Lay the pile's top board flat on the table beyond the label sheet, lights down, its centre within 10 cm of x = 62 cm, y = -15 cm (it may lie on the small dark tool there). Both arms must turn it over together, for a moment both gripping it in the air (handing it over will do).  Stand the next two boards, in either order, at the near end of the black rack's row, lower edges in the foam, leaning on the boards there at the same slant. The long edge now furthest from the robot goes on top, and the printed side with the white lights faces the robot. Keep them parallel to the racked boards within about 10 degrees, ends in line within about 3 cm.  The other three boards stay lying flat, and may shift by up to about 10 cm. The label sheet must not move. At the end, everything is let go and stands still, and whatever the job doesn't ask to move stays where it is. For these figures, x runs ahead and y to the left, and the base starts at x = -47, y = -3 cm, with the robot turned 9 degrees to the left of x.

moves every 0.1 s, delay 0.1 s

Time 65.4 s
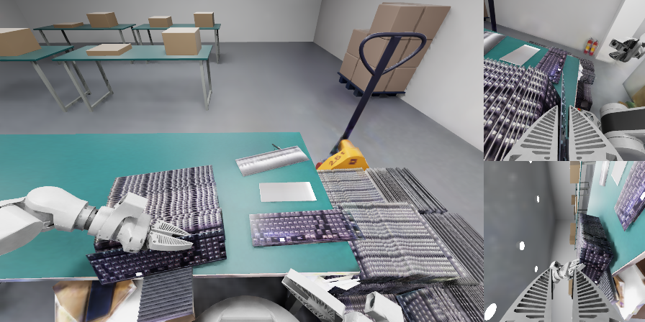C541 R525620290421490561494600508037e618556195 L462637320583555504520476405017e378549242 E500542

hold
hold
hold
L497493501
L494487504
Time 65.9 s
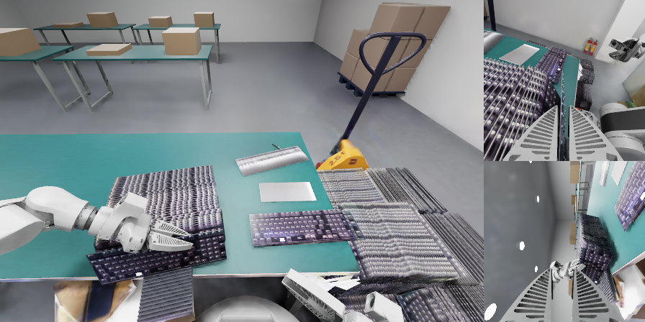C541 R525620290421490561494600508037e618556195 L462637320583555504520476405018e377548243 E500542

L491483506
L490482507
L489479507
L488476506
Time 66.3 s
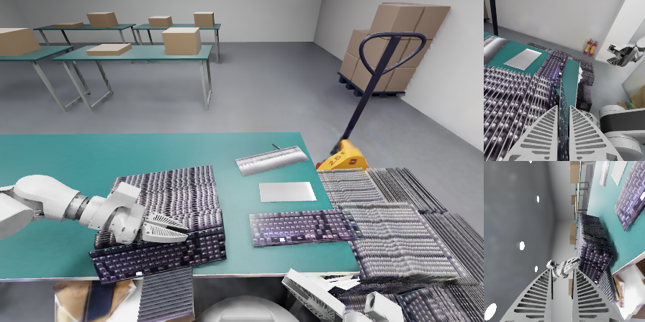C541 R525620290421490561494600508037e618556195 L459629323584555504520476405018e377544243 E500542

L492472502500500501530
L497468498499500501530
L503483493498501500517
L503498493
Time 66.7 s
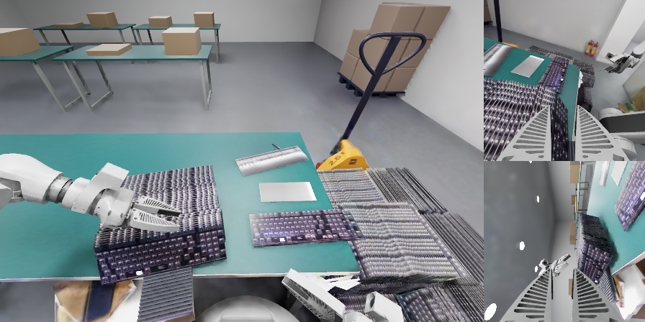C541 R525620290421490561494600508037e618556195 L456617325583555505521477405045e376539241 E500542

L502501497
L501500498
hold
hold
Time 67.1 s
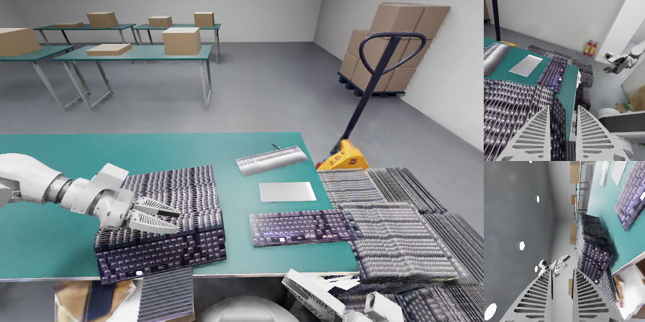C541 R525620290421490561494600508037e618556195 L456617324583555504520476405047e376539241 E500542

hold
hold
hold
hold
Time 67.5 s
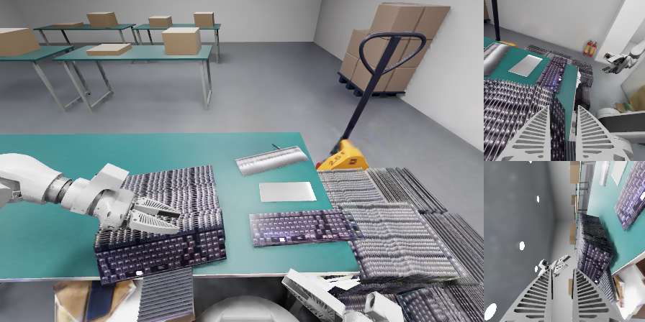C541 R525620290421490561494600508037e618556195 L456617324583555504520476405047e376539241 E500542

hold
hold
hold
hold
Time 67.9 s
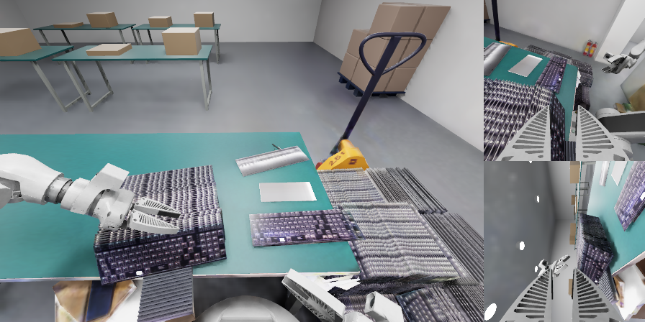C541 R525620290421490561494600508037e618556195 L456617324583555504520476405047e376539241 E500542

hold
hold
hold
hold
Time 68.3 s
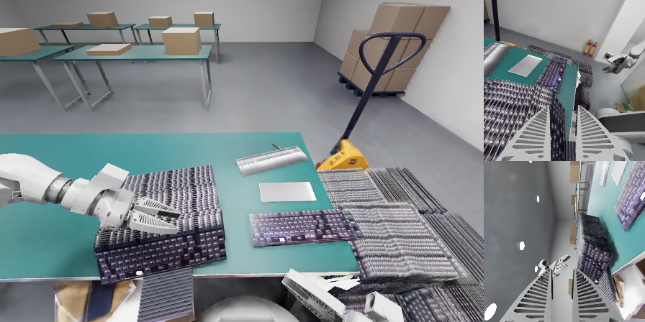C541 R525620290421490561494600508037e618556195 L456617324583555504520476405047e376539241 E500542

done
